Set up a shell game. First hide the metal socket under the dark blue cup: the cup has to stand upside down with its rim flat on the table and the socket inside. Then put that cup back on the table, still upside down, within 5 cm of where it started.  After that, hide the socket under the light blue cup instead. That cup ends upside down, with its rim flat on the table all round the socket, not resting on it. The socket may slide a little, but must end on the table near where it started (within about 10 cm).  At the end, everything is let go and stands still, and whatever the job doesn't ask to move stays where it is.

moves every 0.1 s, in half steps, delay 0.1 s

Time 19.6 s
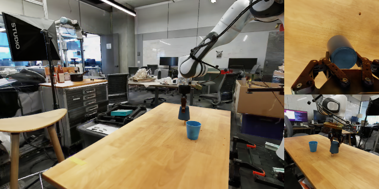C511 R568577486500600497472497404064e628441415

R515522501
R508518505
R503518509
R500518511
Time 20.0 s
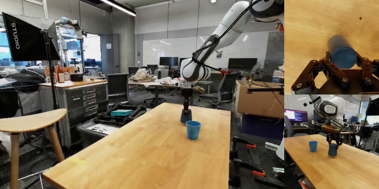C511 R571581484500600497472497404064e628441416

R498518513
R498518511
R498518511
R498514511
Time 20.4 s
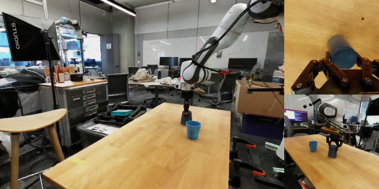C511 R571585484501600498472498404064e627442417

R496508512
R495502510
R495500510
R495500510
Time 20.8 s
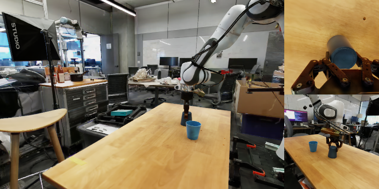C511 R571586484501600498472498404064e626443417

R495500510
R496500508
R498500507
R499500504
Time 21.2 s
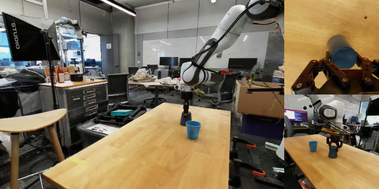C511 R571586485500600499472499404064e626443418

hold
hold
hold
R500500500499500498515
R500500500499500498515
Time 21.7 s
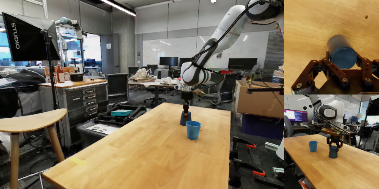C511 R571586485500600499472499404064e626443418

R500500500499500498515
R500500500500500500510
hold
hold
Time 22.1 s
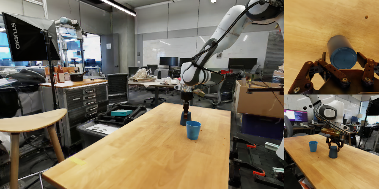C511 R571586485500600499472499404079e626443418

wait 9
R500498500500500500460
R500498500500500500460
R500498500500500500460
R500498500500500500460
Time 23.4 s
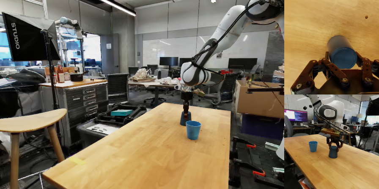C511 R571586485500600499472499404065e626443418

R500498500500500500460
R500498500500500500460
R500498500500500500460
hold
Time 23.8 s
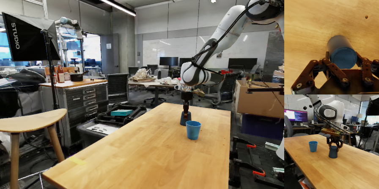C511 R571586485500600499472499404064e626443417

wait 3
R497466503
R495434504
R481418511
R469410514
R451430522
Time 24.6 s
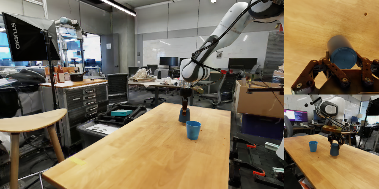C511 R568579488498600500473500404064e628442416

R434452529
R441478524496504495490
R431498527495504493490
R423512533495504493490
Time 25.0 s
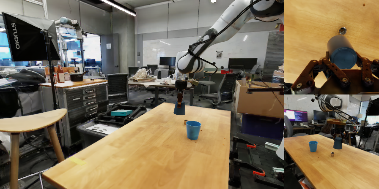C511 R560569492497600500474500403064e627441415

R414518538496504495490
R409528542498504494490
R405534543498506494490
R423534535496506495490
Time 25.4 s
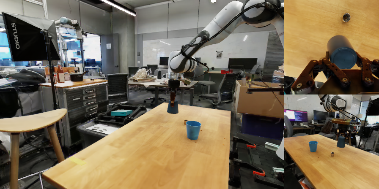C511 R550569497497600500475500403064e622447420

R436548528496506495490
R448556521496504495490
R461556514496504495490
R470556507496506495490
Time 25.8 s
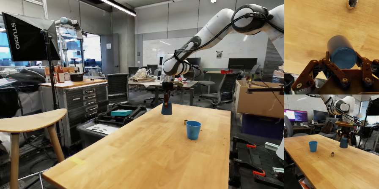C511 R541574502498600500475500403064e615454425

R478550499496506495490
R484544497497506497490
R487538494497506497490
R487534494
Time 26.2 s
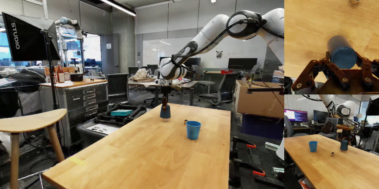C511 R540580503499600499474499403064e612458427

R487532494
R487532494
R487534494
R485530495
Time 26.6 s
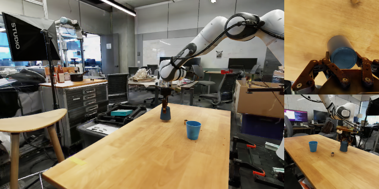C511 R540583503500600498474499403064e611460428

R484526497
R484520497
R484516497
R486514497
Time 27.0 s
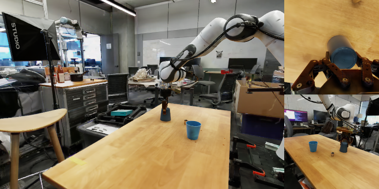C511 R540585503500600498474498403064e611461429

R486514497
R488514496
R493510498
R496506499
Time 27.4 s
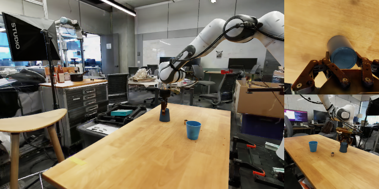C511 R538586502500600498472498404064e610461429

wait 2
R502504499
R502504499
R502504499
R502504499
R502504499
R502504499
R502504499
hold
R502502499500498500523
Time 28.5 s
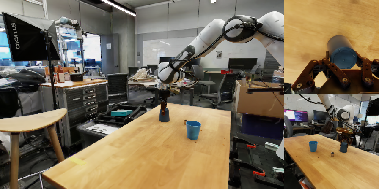C511 R538586503500600498472498404064e610462429

R502502499500498500523
R502502499500498500523
R503500501500500500516
R501492502502500499507
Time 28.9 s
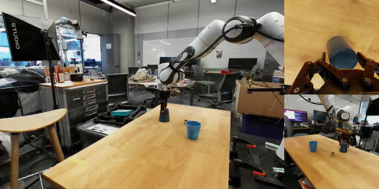C511 R538588502500600498472498404084e610462429

R501486502
R501486502
R502488499
R504490499
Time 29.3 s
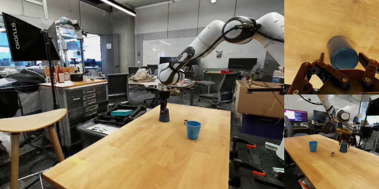C511 R538588503500600499472499404087e610463429

R504492499
R505494496
R505496496
R507464491
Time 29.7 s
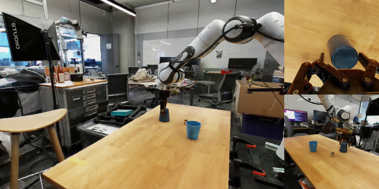C511 R537587503500600499472499404087e610462429

R510432486499498496500
R515414467497496491500
R522408449494496485500
R529426428492494479500
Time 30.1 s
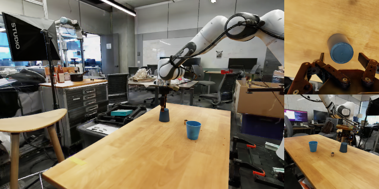C511 R537579502501600499473500404087e611459427

R533448411490492474500
R531474427492494479500
R532490424494492477500
R536500419495492474500
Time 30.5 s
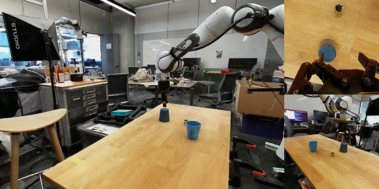C511 R539570492511599496477499403087e613453421

R537504416494490472500
R537502408493490470500
R538500405493490470500
R537500408493490470500
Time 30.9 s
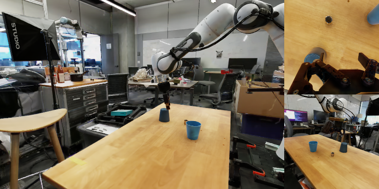C511 R543570479525597495482499402087e612452418

R536500406493490470500
R535500404495490470500
R534500407495490470500
R533498405495490470500
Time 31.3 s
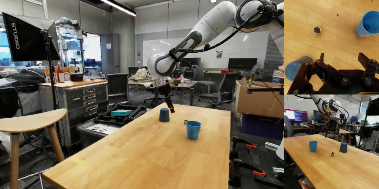C511 R548571466540591494487499401087e610451413

R533498405496490472500
R531500410497490474500
R523500434497492480500
R520500444498494482500
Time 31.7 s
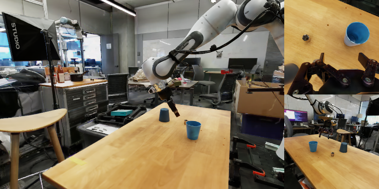C511 R551571453553585496492500400087e607451409

R519498453496494484500
R518500455496496484500
R515502458497496486500
R510504464498496488500
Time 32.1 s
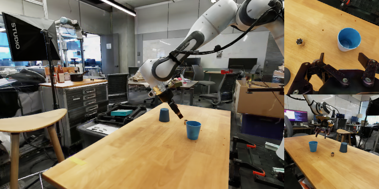C511 R554570446559581497495500400087e606451407

R508506469498496490500
R507506472497498491500
R507508474497498491500
R507508474497498491500
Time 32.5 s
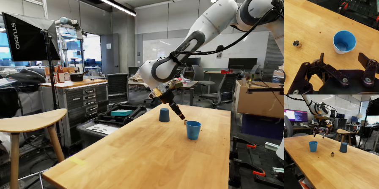C511 R555570442562578498497500400087e606452405

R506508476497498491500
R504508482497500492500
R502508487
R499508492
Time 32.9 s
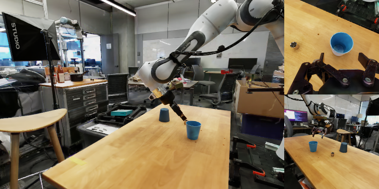C511 R556570440564576498498500400087e605452405

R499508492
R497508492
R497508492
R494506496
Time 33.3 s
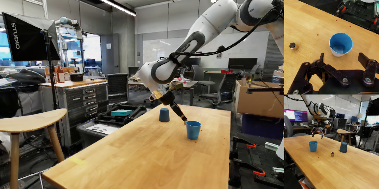C511 R557571439565576498498499400087e605452405

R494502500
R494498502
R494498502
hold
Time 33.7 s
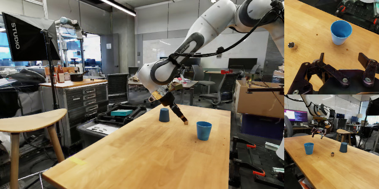C511 R556571439566575498498499400087e604453405

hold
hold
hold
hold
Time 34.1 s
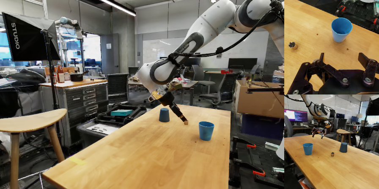C511 R556571439566575498498499400087e604453405

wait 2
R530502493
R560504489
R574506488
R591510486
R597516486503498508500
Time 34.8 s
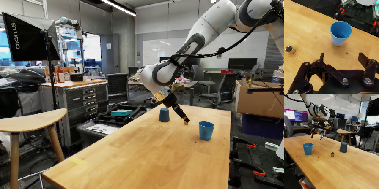C511 R562572438568573496497498400087e605452406

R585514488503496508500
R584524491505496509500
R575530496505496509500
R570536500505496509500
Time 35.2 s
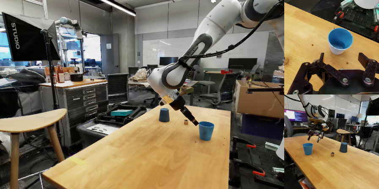C511 R572576436568573495496497400087e610448405

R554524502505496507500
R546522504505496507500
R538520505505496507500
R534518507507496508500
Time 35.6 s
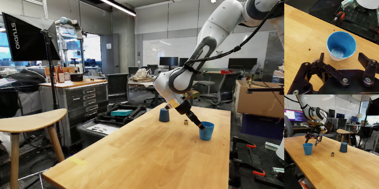C511 R579581435568573495497496400087e611447405

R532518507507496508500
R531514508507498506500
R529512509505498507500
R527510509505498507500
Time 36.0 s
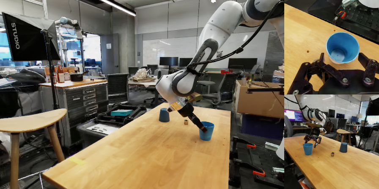C511 R582584435568573495497497400087e611447405

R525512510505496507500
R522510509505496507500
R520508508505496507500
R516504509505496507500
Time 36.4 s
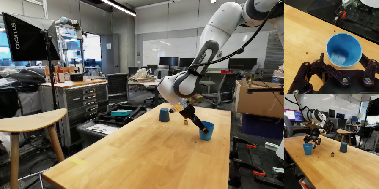C511 R583586435568574495496496400087e611447406

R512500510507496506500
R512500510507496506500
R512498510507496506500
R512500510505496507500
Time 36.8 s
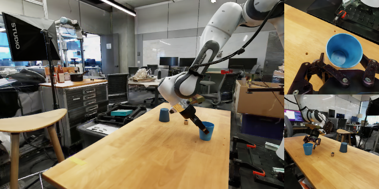C511 R584587435567574495497497400087e612447406

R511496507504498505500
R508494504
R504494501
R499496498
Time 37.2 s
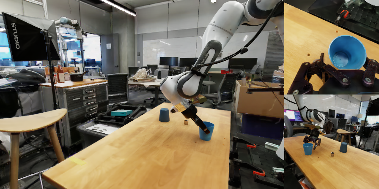C511 R585587436566575497497498400087e613446405

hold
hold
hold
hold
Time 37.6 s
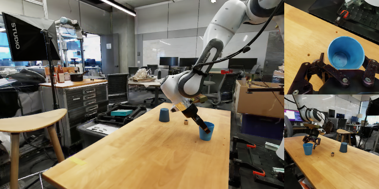C511 R585586436565576498498499400087e614445404

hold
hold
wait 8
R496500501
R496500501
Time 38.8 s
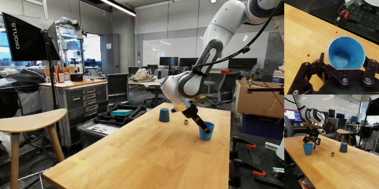C511 R586586436566575498498499400087e613445405

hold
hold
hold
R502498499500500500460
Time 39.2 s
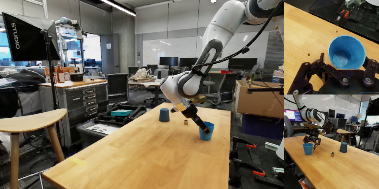C511 R585586436566576498498499400087e613445405

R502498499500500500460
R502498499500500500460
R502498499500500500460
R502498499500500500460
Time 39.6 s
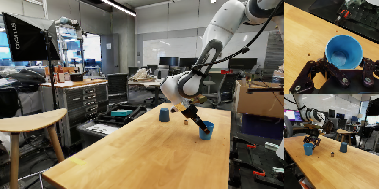C511 R585586436566576498498499400073e613445405

R502498499500500500460
R502498499500500500460
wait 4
R493472505499494515490
R485444512500490530490
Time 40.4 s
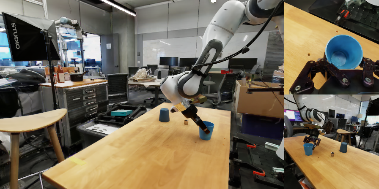C511 R585586436565576498498499400073e614445404

R477434519499484543490
R479428523498480552490
R478448527495478555490
R478470527493476556490
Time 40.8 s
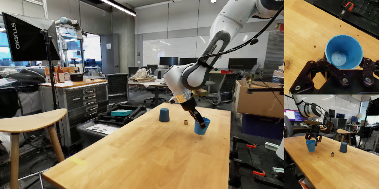C511 R579580440551586502503500400073e623439402

R475490526492476554490
R471502526490478553490
R467506525488478554490
R464506528488478554490
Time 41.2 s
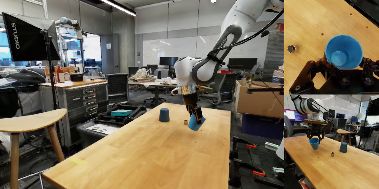C511 R573578445526597503513500401073e632434400

R462504531488478554490
R463502533490478553490
R462500535490478553490
R462500537491476552490
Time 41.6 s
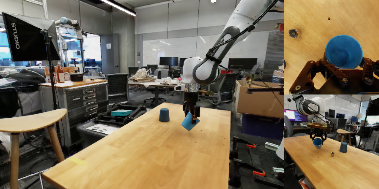C511 R566580449499600497522497402073e634434401

R461504538491476550490
R457510539490476548490
R454514542490476548490
R445514548488478549490
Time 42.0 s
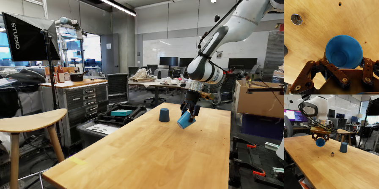C511 R561579453474596488531497405073e634435403

R441516547486476548490
R438514546482476549490
R440522545483478547490
R443528542484482542490
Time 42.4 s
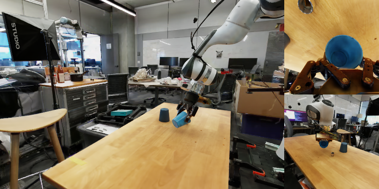C511 R555581458455587477540497409073e631438411

R454528532490486531490
R463532522493490522490
R468530512497492516490
R473526508498494513490
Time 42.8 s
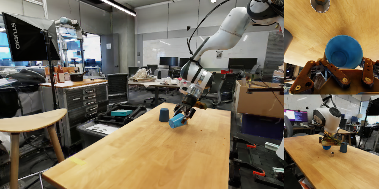C511 R551585462446579470546497411073e628443420

R477522506500494513490
R482520509500496511490
R484520510500496511490
R486520509500496511490
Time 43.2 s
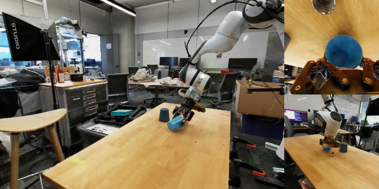C511 R550589462445577468547497412073e627446423

R486518509500496511490
R486514507500498511490
R488510507501498508490
R489510506501498508490
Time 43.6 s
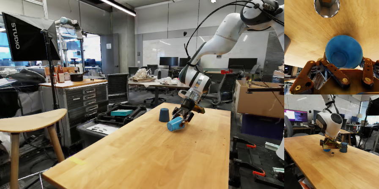C511 R549590462444576467547497412073e626447425

R489510506500498506490
R489510506500498506490
R493512505
R495512504
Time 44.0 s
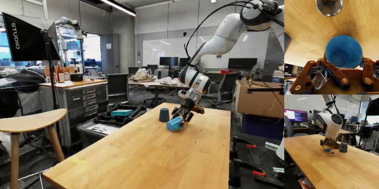C511 R548590463443575467548498412073e626447425

R499512503
R499512503
R499512503503498501514
R499512503503498501514
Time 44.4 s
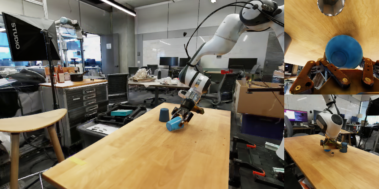C511 R548590463442575467548498412073e626448426

R499512503503498501514
R499510503501500502509
R498504505
R498496505
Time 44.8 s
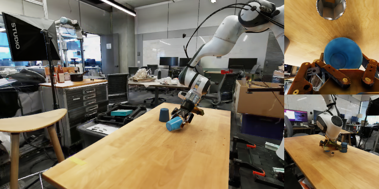C511 R548592462442574466548498413087e625449427

R499492504
R501492502
R502494499
R503494497
